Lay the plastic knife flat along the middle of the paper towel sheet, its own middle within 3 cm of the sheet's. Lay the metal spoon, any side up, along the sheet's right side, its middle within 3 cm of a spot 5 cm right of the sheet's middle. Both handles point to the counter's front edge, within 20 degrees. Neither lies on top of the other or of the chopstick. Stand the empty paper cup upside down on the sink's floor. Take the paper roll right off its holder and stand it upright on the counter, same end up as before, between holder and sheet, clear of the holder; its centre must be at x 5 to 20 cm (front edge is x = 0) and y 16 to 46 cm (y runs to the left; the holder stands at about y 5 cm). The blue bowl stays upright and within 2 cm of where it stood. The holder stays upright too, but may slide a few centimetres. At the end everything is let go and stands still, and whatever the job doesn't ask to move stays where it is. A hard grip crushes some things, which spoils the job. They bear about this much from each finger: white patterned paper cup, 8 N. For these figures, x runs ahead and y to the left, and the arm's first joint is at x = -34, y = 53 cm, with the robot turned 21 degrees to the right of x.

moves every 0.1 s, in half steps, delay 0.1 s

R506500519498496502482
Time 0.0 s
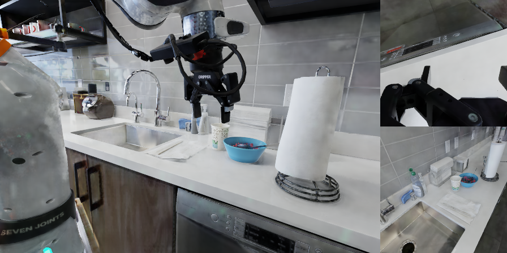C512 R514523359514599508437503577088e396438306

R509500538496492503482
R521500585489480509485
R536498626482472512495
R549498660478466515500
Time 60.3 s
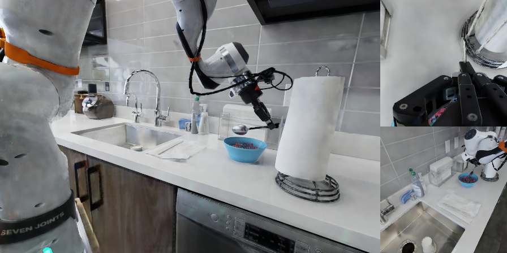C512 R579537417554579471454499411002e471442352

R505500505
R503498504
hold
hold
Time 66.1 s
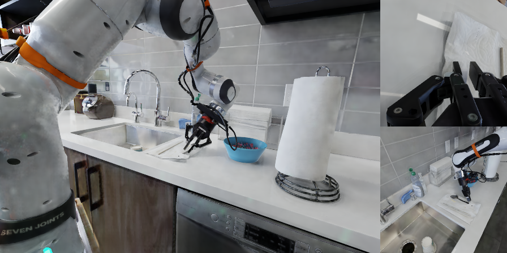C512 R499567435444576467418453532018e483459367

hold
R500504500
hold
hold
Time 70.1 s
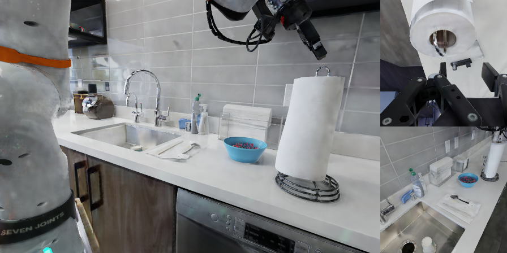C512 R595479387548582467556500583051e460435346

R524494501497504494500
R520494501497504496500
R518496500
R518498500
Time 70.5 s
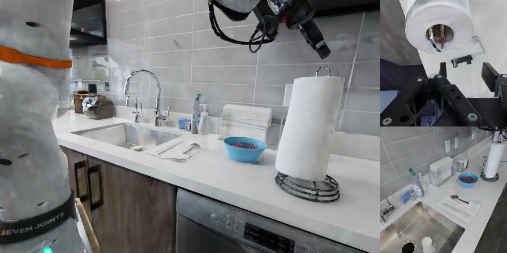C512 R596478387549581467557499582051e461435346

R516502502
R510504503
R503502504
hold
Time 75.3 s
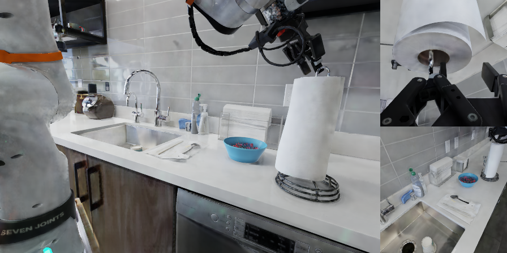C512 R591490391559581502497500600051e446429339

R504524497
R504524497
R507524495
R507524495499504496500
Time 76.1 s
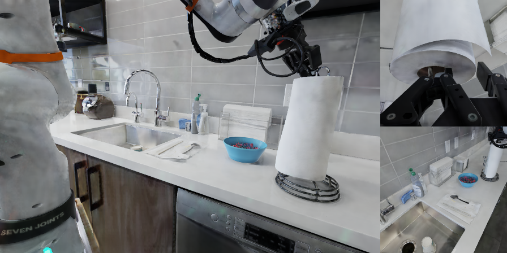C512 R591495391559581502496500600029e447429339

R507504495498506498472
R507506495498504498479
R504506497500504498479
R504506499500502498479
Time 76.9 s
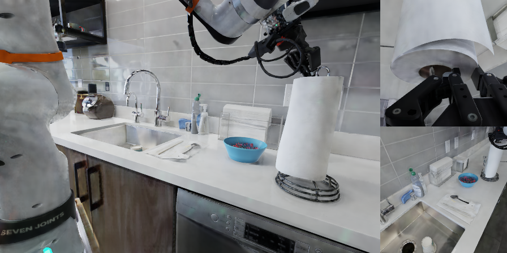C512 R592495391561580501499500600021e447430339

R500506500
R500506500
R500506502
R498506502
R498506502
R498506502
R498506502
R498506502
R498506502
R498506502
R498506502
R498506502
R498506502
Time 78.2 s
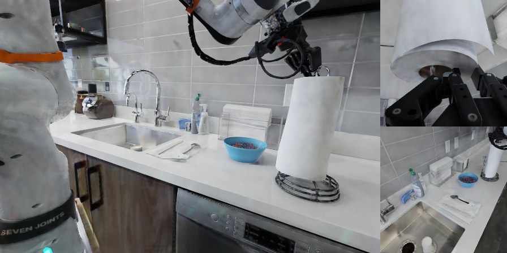C512 R593495391561579501499500600021e447430339

R498458502
R498410502
R496362501500496502490
R494320503500492502490
R489344505498492502490
R483340506498488502490
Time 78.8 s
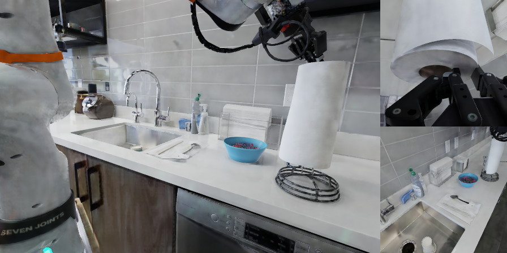C512 R594480390561579501498500600021e446429339

R481338508499484504490
R479322509499482504490
R481356508500486502490
R481350508500484502490
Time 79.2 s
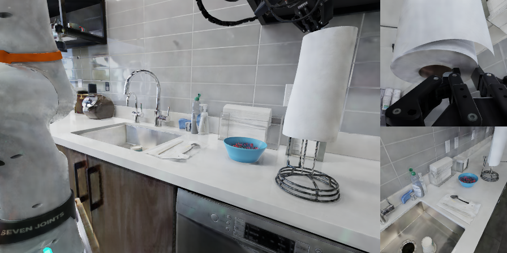C512 R593461390561579503494500600021e445429339

R479344507500482502490
R479324509502480502490
R483358510502482502490
R482354512502482500490
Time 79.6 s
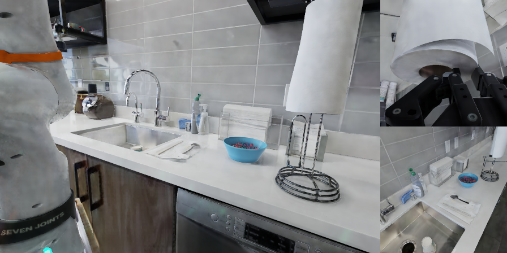C512 R591441389561579506489501599021e447430339

R484350514502482500490
R480330513502482498490
R482360516504484499490
R480354517504484499490
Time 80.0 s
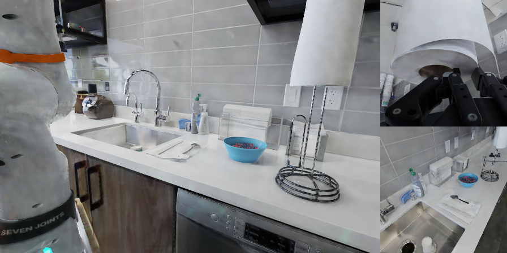C512 R590425388562578508486501599021e452431340

R482396518504484501490
R485422520502486500490
R487448519502488500490
R486462516502488500490
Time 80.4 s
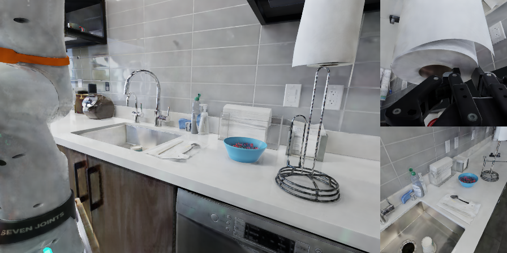C512 R591416389562578510484500599021e458433342

R480466513500490500490
R476466513500490500490
R474464511502492500490
R479466507502494498490
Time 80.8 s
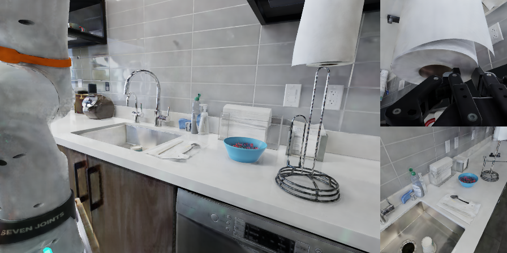C512 R590415390561579511482501598021e460434343

R488476502
R496488499
hold
R504504501
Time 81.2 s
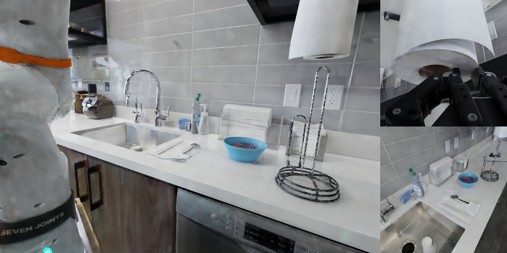C512 R588411390562578513480500598021e461434343

R502504498
hold
hold
hold
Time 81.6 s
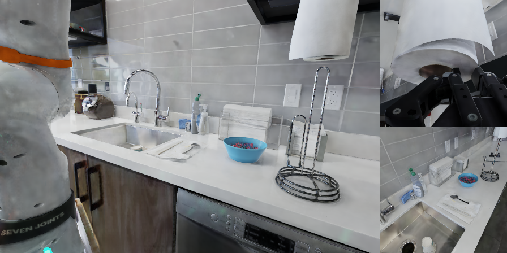C512 R588412391561578513480500598021e460434343

hold
R471498506
R442498514498500500490
R414500523
R417502519
R409508518498504502490
R407512516496506501490
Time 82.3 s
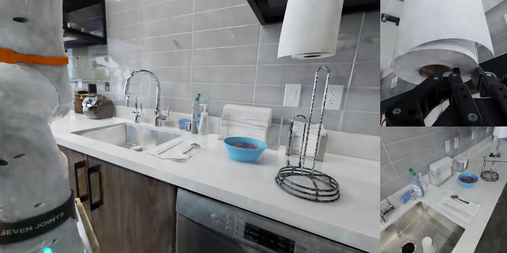C512 R578410394561578513477501597021e453432342

R401518519496506501490
R418518513496506501490
R414526511496506501490
R412534507496508501490
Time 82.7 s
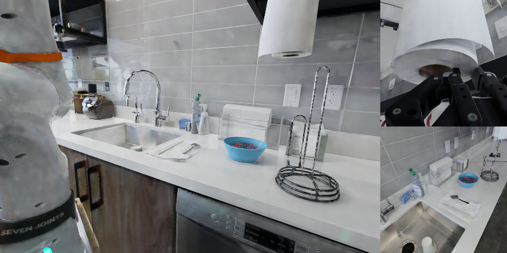C512 R566410399560579513476501597021e443429340

R406542510494508501490
R421538506496508499490
R429554503496508497490
R439572500496508497490
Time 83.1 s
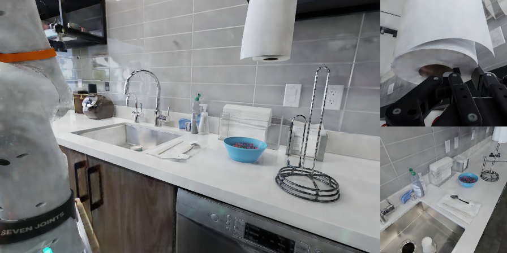C512 R555413402558580512477503597021e433428338

R441590500496506497490
R454578498498506498490
R465584493499506496490
R473592490501506496490
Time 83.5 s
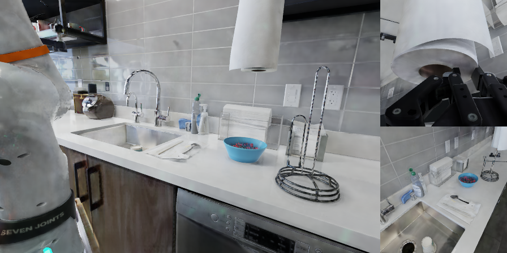C512 R549423404558581510477505597021e424427336

R479606489501506496490
R481590489502506498490
R483594488503506496490
R483594488503504496490
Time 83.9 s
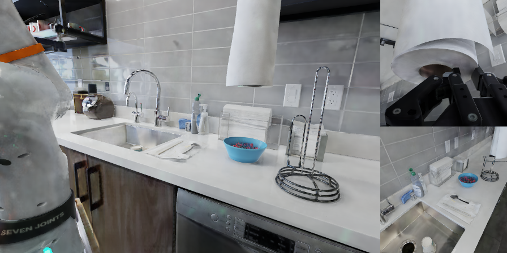C512 R548436404558581509478506597021e418428334

R486604486503504496490
R486588486503504496490
R486590486504504497490
R486592486504504497490
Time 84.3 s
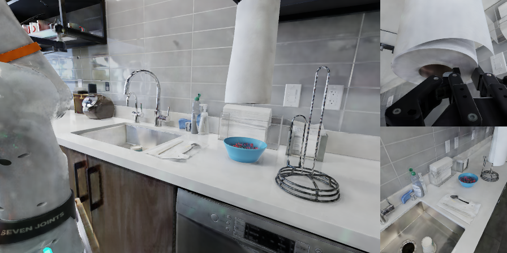C512 R548447404558581509478506597021e414429333

R486600486504504497490
R486584486503504496490
R484586486503504496490
R484590486503504496490
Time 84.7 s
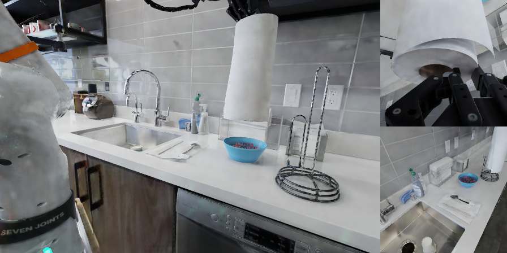C512 R548461404558581509478505597021e412429332

R486598486503504496490
R486584486503504496490
R486586486503504496490
R485588488501504494490
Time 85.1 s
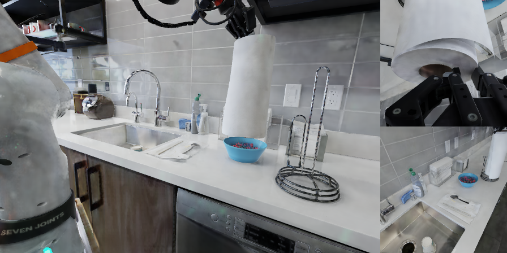C512 R548472404557581510478504597021e411429332

R485596488501504494490
R485580488501504494490
R488582484499506494490
R490580483499506494490
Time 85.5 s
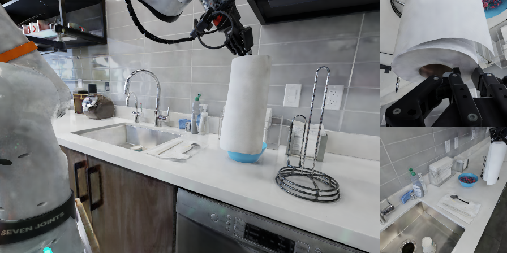C512 R547484405557581511478503597021e411429332

R492580483499504494490
R494576483497504494490
R496558485497504494490
R498550488499504494490
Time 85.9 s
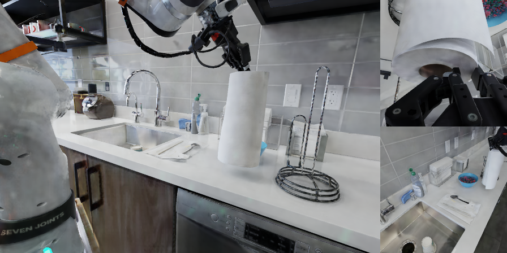C512 R546494404557581510478504597021e411429332

R500542488499504494490
R500538488499504494490
R500536488499504494490
R499534490499504496490
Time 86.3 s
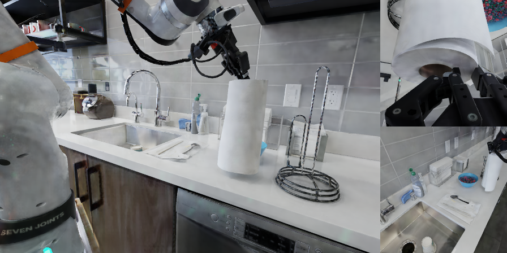C512 R546499404558581510478503598021e411429333

R499532490
R499530490
R499530490499502494490
R499526490499502494490
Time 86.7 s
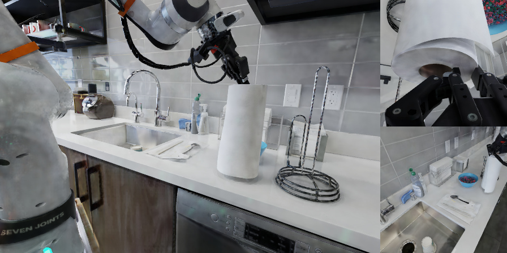C512 R546502404558581510478503598021e412429334

R499520490499502494529
R499514490499504496529
R499512490499504496529
R499510490499504496520
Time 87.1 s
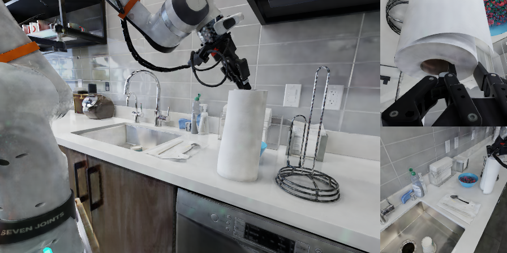C512 R546503404558581510478503598039e412429334

R499510490499504496512
R497512492
R495510491
R495506493
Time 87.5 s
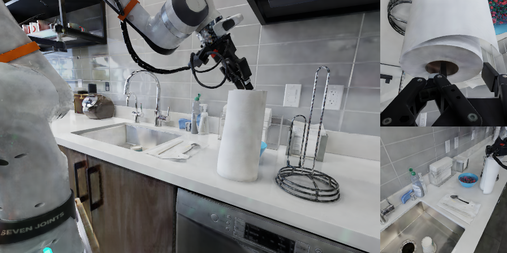C512 R547504403559580509480504598051e412429334

R497500496
R496496497
R496496497
R496496497
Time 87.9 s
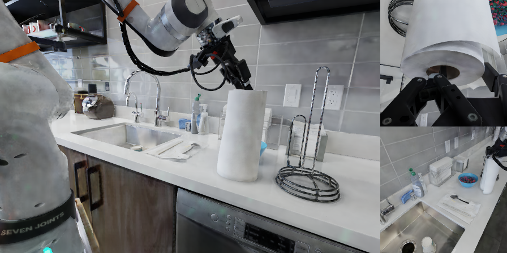C512 R547505403559580509480504598051e412429334

R498498498
hold
hold
hold
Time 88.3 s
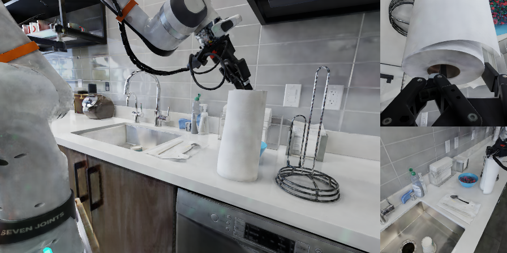C512 R546504403560580509480504598051e410430334

hold
R494454499
R488406498
R454378494
R420366491
R426406494499496504500
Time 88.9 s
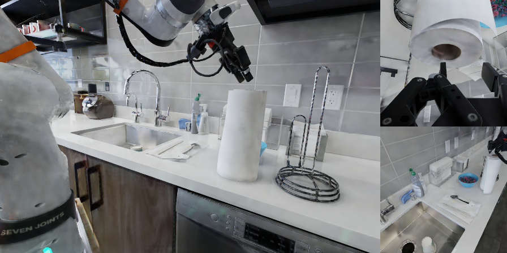C512 R543491402562578507482505598051e405431332

R444446497501494506500
R470482498501494508500
R488504500501494510500
R496512503501494510500
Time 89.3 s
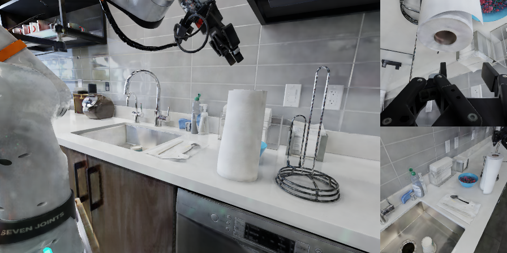C512 R537483400563577506483506598051e398434328

R495512505501494510500
R497508508501494508500
R499504508501496506500
R501500508
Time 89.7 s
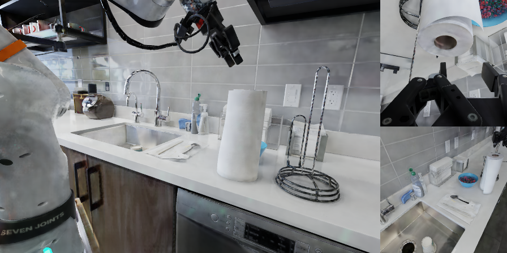C512 R536485400560580508480505598051e398433327

R501498506
R503494504
R504494503
R502494502
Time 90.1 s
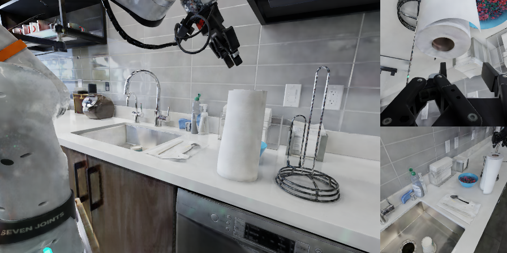C512 R536485401559580509480505598051e399433327

R502498500
hold
hold
hold
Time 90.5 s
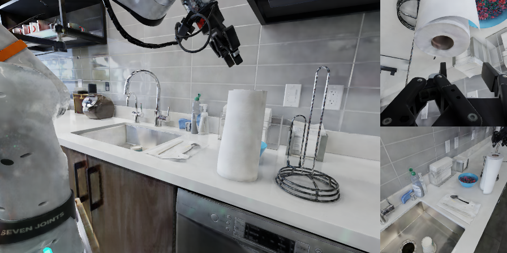C512 R536484401559580509480505598051e399433327

hold
hold
hold
hold
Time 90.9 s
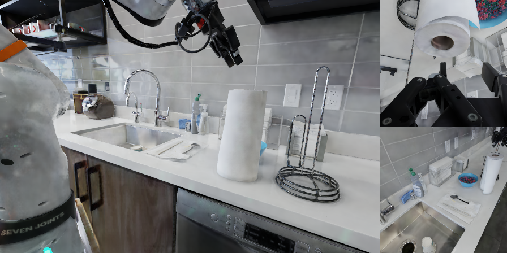C512 R536484401559580509480505598051e399433327

hold
hold
hold
hold
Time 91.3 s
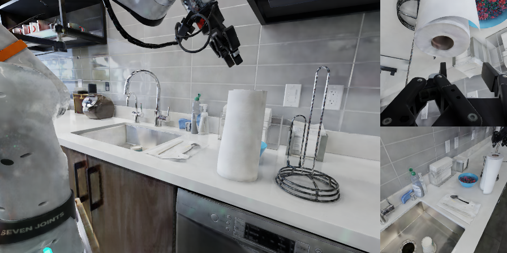C512 R536484401559580509480505598051e399433327

hold
hold
hold
hold
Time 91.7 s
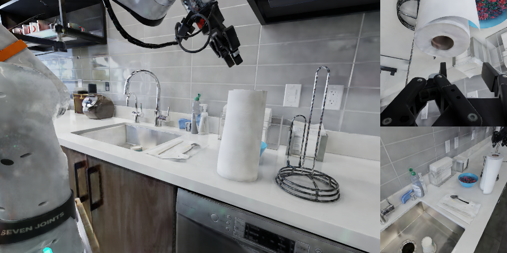C512 R536484401559580509480505598051e399433327

done
